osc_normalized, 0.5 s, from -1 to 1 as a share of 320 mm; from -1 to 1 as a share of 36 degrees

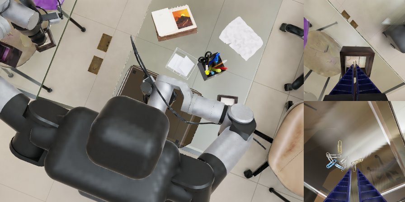R 214 -68 21, 0 0 -100, 81 -58 0, 16. L 291 500 45, 0 -1 -100, -69 -72 1, 7. Camera 109 -67 1408, 7 3 -100, 36 -93 -1

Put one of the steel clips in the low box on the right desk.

[-0.002, 0.002, -0.003, 0.001, 0.000, 0.000, 0.71, -0.001, 0.000, -0.026, 0.000, 0.000, 0.000, 0.90]
